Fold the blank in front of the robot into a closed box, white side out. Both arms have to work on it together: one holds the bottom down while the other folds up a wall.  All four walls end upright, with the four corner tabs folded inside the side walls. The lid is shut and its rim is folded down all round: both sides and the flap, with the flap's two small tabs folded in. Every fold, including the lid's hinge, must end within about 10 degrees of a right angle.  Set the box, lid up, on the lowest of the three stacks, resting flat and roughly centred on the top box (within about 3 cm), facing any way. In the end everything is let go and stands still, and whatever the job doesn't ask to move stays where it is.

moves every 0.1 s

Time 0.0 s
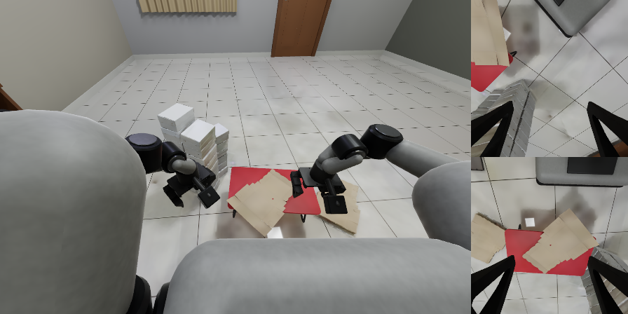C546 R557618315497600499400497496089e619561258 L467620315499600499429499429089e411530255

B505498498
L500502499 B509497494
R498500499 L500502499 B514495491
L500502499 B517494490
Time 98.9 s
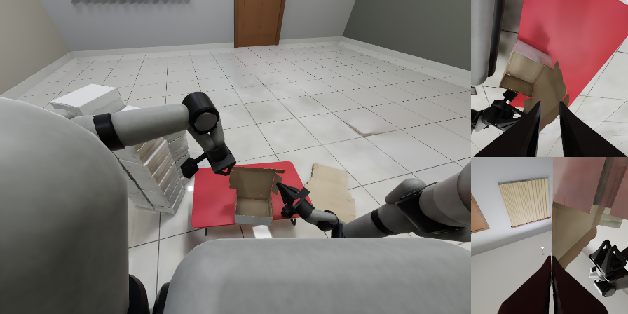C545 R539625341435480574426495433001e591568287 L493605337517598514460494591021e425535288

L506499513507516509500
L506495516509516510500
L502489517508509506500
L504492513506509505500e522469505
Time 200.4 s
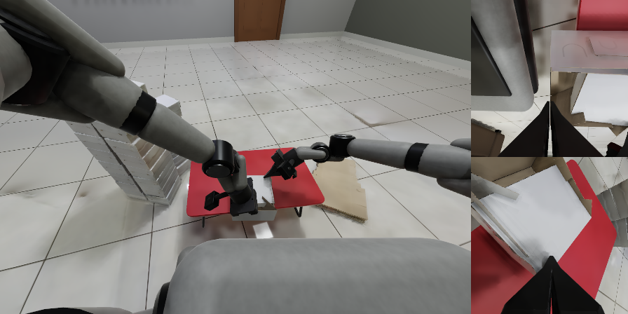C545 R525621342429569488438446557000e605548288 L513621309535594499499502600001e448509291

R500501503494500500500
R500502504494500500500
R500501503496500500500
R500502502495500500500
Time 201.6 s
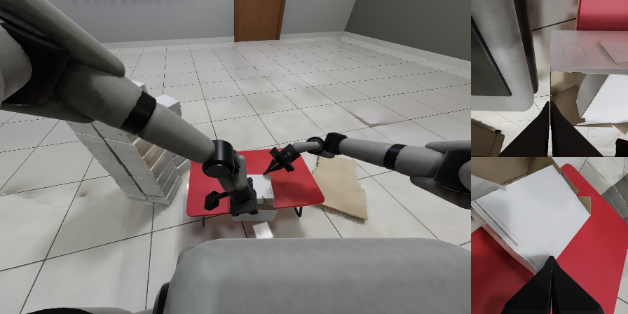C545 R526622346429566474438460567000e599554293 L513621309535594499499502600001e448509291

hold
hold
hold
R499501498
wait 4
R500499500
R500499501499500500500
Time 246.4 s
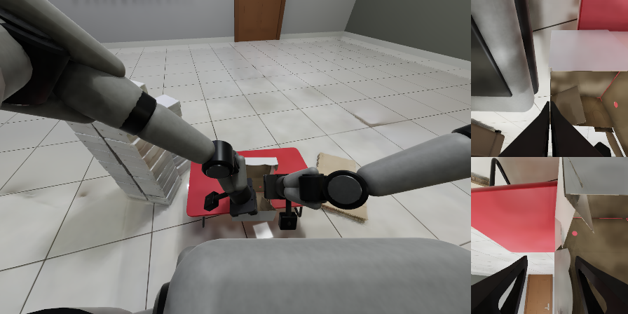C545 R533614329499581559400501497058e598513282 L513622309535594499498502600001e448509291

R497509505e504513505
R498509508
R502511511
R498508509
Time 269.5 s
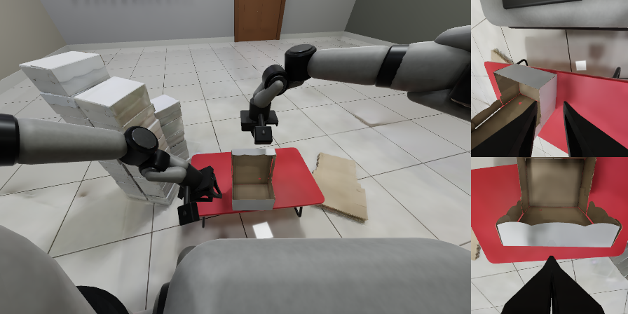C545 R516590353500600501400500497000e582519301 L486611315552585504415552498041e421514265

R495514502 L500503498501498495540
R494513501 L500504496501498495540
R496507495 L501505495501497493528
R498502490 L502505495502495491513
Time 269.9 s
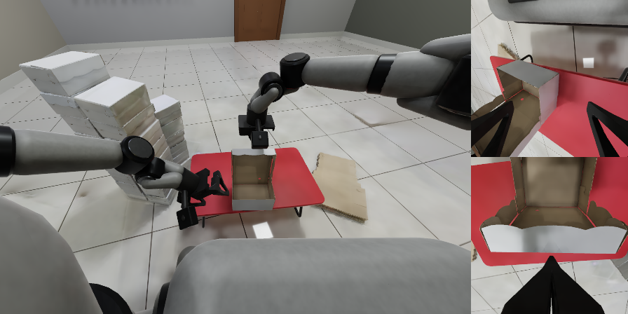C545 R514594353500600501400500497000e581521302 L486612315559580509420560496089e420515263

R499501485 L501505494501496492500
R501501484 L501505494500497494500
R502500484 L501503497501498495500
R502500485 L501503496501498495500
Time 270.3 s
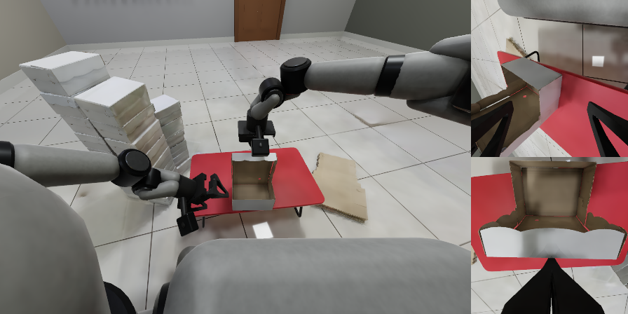C545 R514595347500600501400500497000e584520300 L486614314565574513426567494089e418517262

R501502486 L500504496500498495500
R501504486 L501504496501497495500
R501505484 L501503496501497495500e494508495
R502504486 L499503496500498495500e494508494
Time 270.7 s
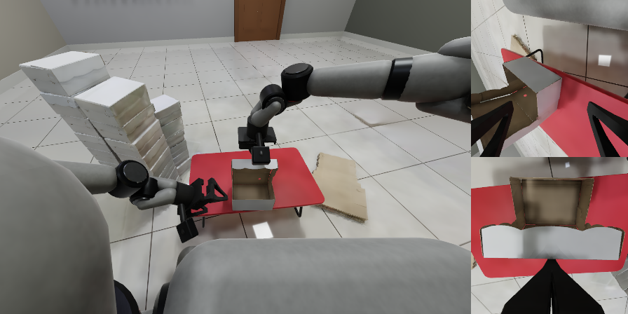C545 R514597342500600500400500497000e586519298 L486616312569570516430571493089e417519261

R502504487 L501503496500498494500
R502506488 L501503497501497494500
R501508487e507503497 L501503498502497494500
R501506490e506504498 L500502498501498496500
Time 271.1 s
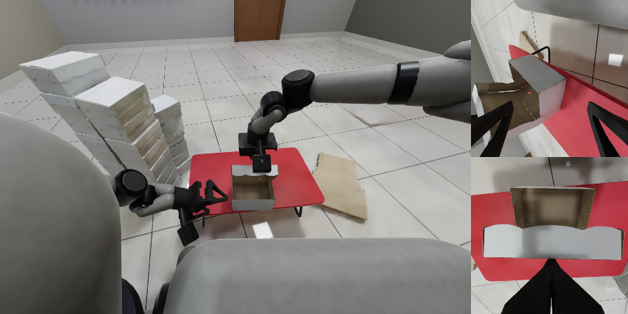C545 R514599337500600501400500497000e588519297 L487616312575563521437577493089e416523261

R501508489 L501503497500498496500
R502509490 L500504497501497495500e495510496
R502511487 L500505496501497494500e494512495
R501509489 L500503496500497495500
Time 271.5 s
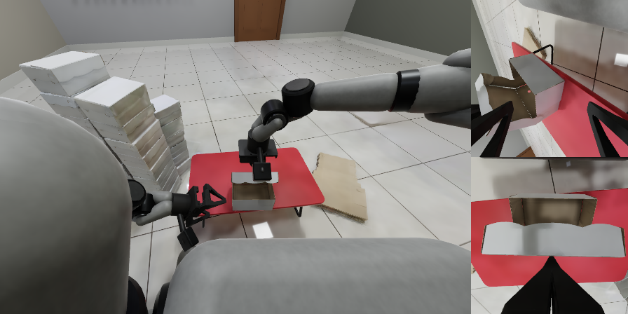C545 R515602334500600501400500497000e589520296 L486619311578558524442581491089e414526259

R501508491 L502502497501498495500
R501509491 L502501500502498494500
R501513487 L502503498502497494500
R501509490 L501502497500498496500
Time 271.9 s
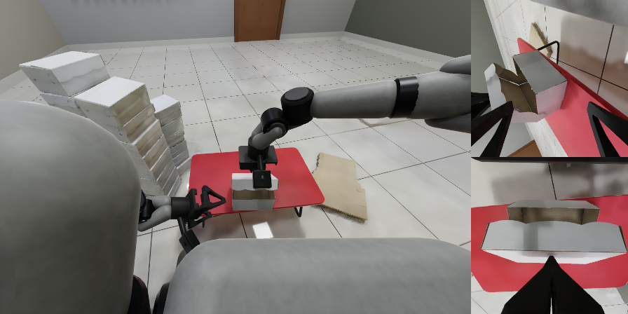C545 R515606331500600501400500497000e590522296 L487620311581552529448585492089e413530258

R500509492 L502504493499498495500
R500511492 L502504496501497494500
R501515489 L503507491499497493500
R500510491 L500511485496498496500
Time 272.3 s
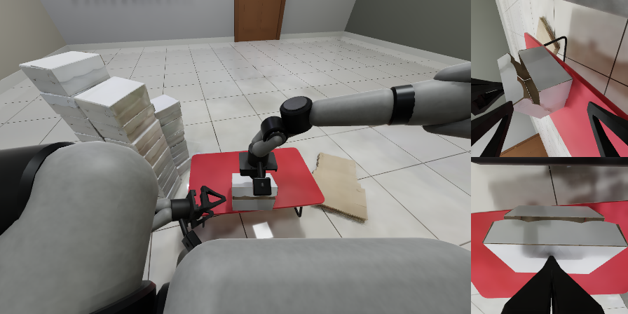C545 R515610329500600501400500497000e590523296 L488620312583545533454589494089e409538254

R500509494 L500510487497498496500
R499512494 L502505493500497494500
R500517493 L506508494499496495500
R499511491 L504510485495498495500
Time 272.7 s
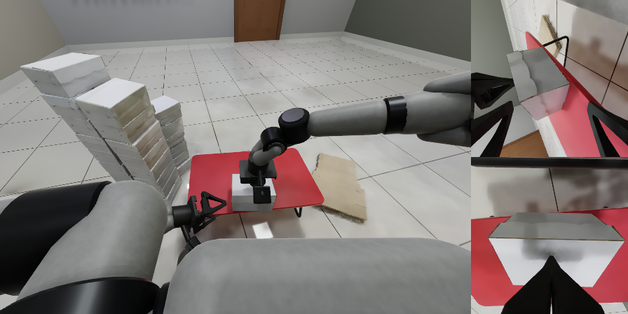C545 R513613325500600501400500497000e588522294 L487620308584542535458590492089e405540250

R499501498 L499501493499499495500e499516481
R499497499 L499494499501500496500e502515475
R499500497 L503501488499498492500e507533456
R499503496 L507505483498496488500e516550439
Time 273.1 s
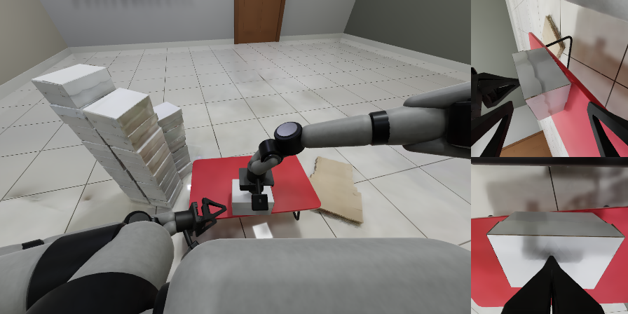C546 R513625325500600501400500498000e586532296 L486631309586536536462593497089e405561243

R500504495e501504501 L506507488499492486500e529561432
R499504497e502507500 L506509492499492487500
R500504497 L506503501502493488500
L504500506504493489500e586572446
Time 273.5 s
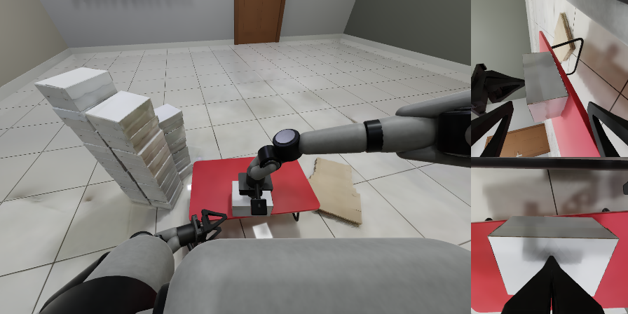C545 R516627327499600500400499497000e590533300 L491634309588523541477597495089e424584223

R500493502 L504501505503492489500e583567458
R500488504 L504501504502492489500e565555473
R501488505 L503503505503494491500
R503495509500500501500 L503506502502497494500
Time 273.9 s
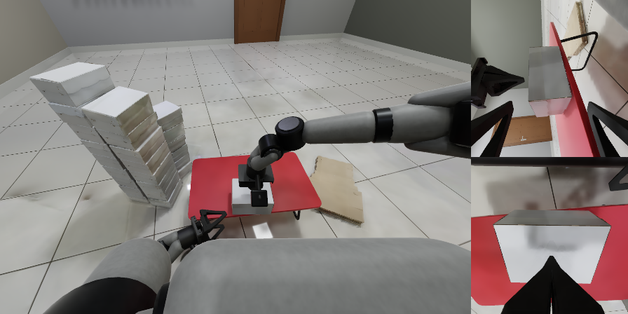C545 R516620328499600500400499498000e591530297 L494632308587512548489599496089e446599212

R504500511498500501500 L502505501502498495500e534526496
R504499514497501502500e504514499 L502503501502497494500e531528495
R505499516498501503500 L502504502502496494500e520523495
R505502510498501502500 L502504501501498496500
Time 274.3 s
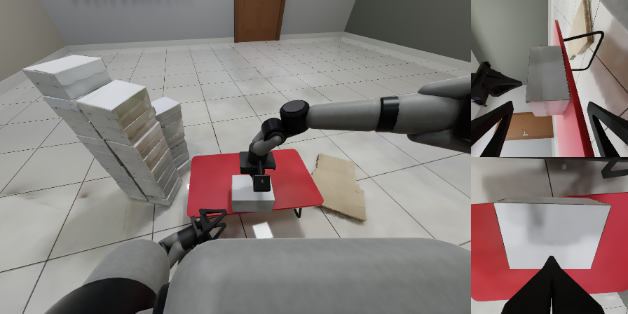C545 R513611332497600499400496497000e588527295 L491627306586506551495600497089e451600208

R505503507497501502540 L501501501501499497500
R502499508497501503540
R502499512498501503540
R503500509498501502540
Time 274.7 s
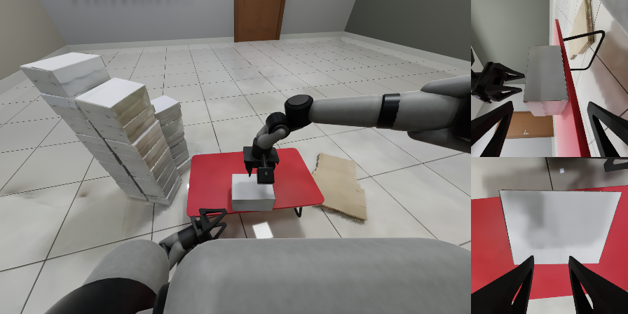C545 R516609336494600496400494498050e588527296 L491626306585505552496600498089e454601208

R501499507498501503537 L500498500
R499499506498500503522
R499499505498500503507
R498499503
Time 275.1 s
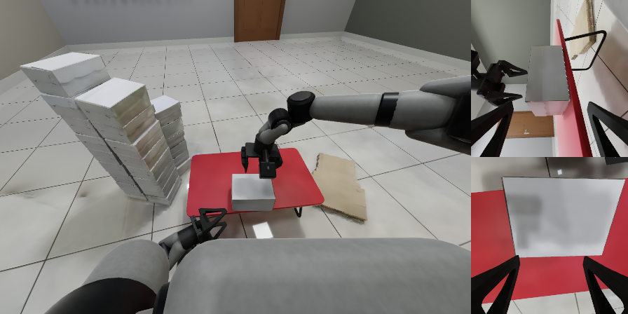C545 R517608339492600494400492498078e588527296 L491625306585504552496600498089e454601208

R497499503
R498499504498500502500
R499500503498501502500
R499500503498501502500
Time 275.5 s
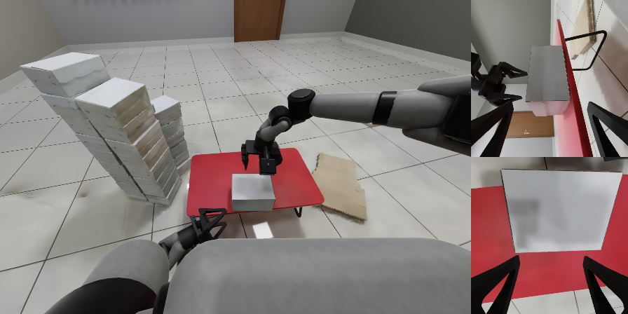C545 R516608341491599493400491498078e587528297 L491625306585504552496600498089e454601208

R499500503
R499499504
R499500503499500502500
R499500502
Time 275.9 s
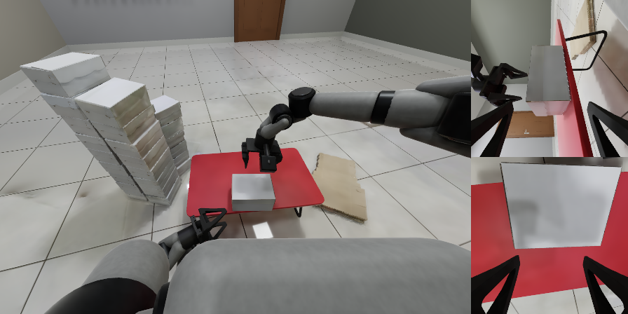C545 R517607343490599492401489498078e586528298 L491625306585504552497600498089e454601208

R500500503498501502500
R499499503
R499499504499500502500
R499500503
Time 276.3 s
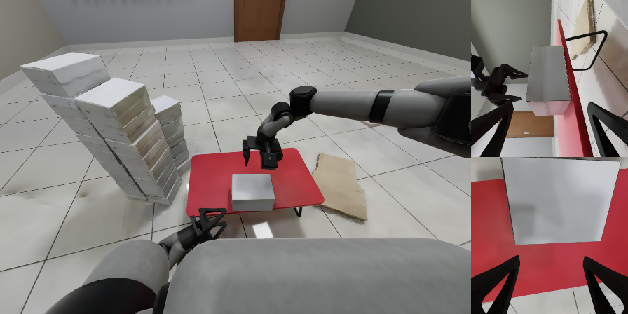C545 R517607344488599491401488499078e586529298 L491625306585504552497600498089e455601208

R499501502499500502500
hold
R499501499
hold
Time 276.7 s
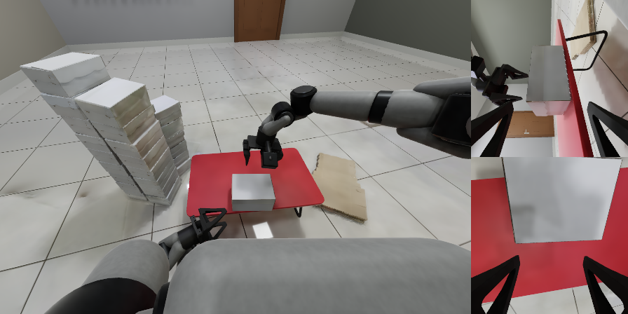C545 R517607345487599490401487499078e585530298 L491625306585504552497600498089e455601208

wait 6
R498505503499500500500
R497510507498500500500
R497513510497501500500
R497514508497500499500
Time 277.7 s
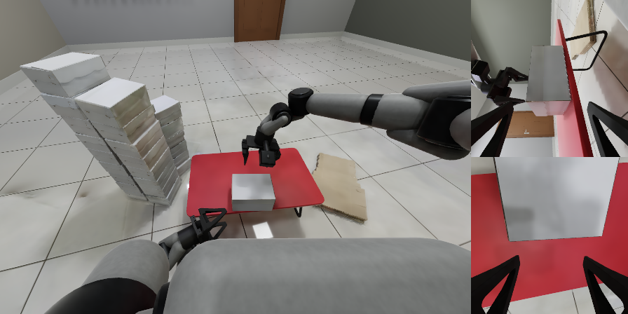C545 R516610347486598487401486500078e583532300 L491625306585504552497600498089e455601208

R497514509497500499500
R497509505
R499512501
R501515499499499499500
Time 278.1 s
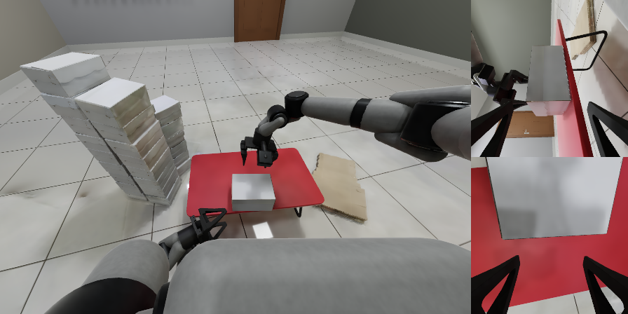C545 R515612349486598485401486501078e580535302 L491625306585504552497600498089e455601208

R501518498498500499500
R500518499498500499500
R499517499498500499500
R499515499
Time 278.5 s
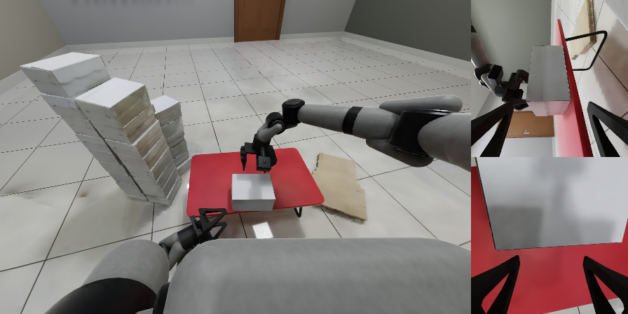C545 R515619348487597482401487501078e578540303 L491625306585504552497600498089e455602208

R499515499499500500500
R500516500
R500518499499500500500
R500518498
